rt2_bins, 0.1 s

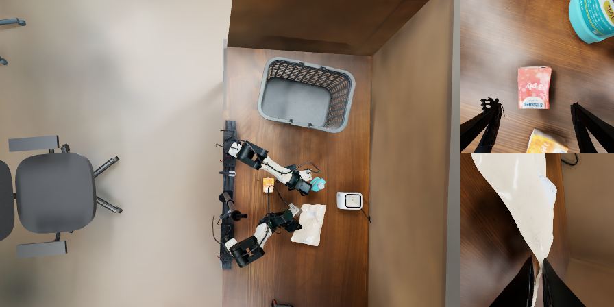R 373 -150 77, 82 -26 -50, 42 -30 86, 10. L 329 113 91, 24 8 -97, 28 -96 -1, 82. Camera -56 186 2009, 3 2 -100, 100 3 3

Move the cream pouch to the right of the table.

0 127 118 137 129 126 127 239 128 128 128 128 128 128 56
